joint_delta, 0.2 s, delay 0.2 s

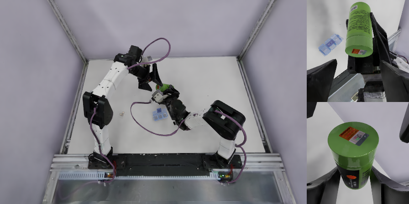R joints 50 105 40 65 31 -48, 377 -28 149, 94 33 -2, 24 -63 74, 49. L joints -22 114 111 -63 37 -27, 353 38 212, 7 -67 -73, -8 -74 67, 76. Camera -169 19 955, 50 4 -87, 0 -100 -4

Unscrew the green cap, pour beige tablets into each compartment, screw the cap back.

R501502500500501501457 L499503500504497497499
